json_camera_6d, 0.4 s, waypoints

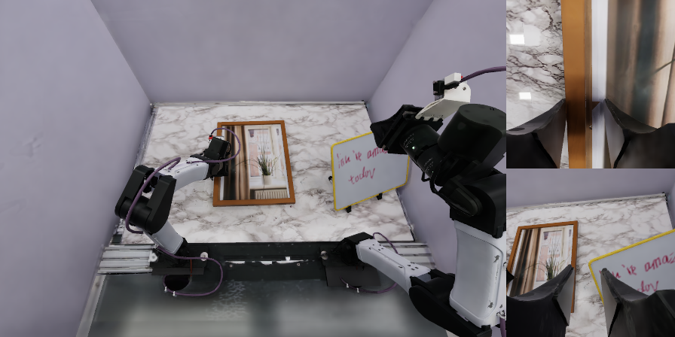R 304 -101 513, -8 -71 70, 98 5 17, 31. L -147 9 941, -3 -9 100, 100 -4 3, 40. Camera 853, 0 -49 -87
{"right": {"position": [0.304, -0.101, 0.513], "rotation": [0.155, -0.706, -0.691, 0.984, 0.051, 0.169], "gripper": 0.031}, "left": {"position": [-0.147, 0.009, 0.941], "rotation": [-0.040, -0.995, -0.095, 0.999, -0.043, 0.028], "gripper": 0.040}}

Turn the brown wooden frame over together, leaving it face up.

{"right": {"position": [0.304, -0.101, 0.513], "rotation": [0.156, -0.713, -0.683, 0.984, 0.052, 0.170], "gripper": 0.032}, "left": {"position": [-0.153, 0.015, 0.939], "rotation": [-0.023, -0.996, -0.090, 0.999, -0.025, 0.024], "gripper": 0.032}}
